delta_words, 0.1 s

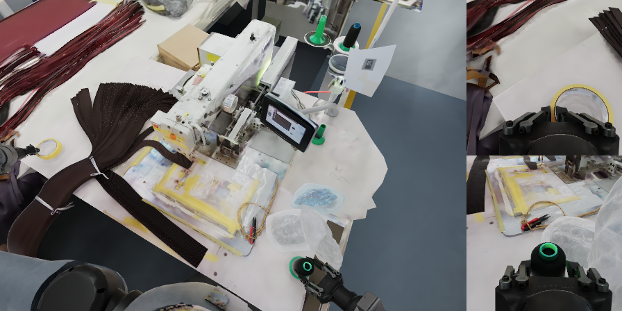R 213 789 66, -48 65 59, 77 0 63, 52. L -822 832 506, -24 78 58, 93 1 37, 9. Camera 862, 0 87 50, 100 0 0

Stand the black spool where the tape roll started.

R left 6 down 14 away 2 tipaway 0 close 41 L left 3 down 11 away 1 tipaway 0 close 9
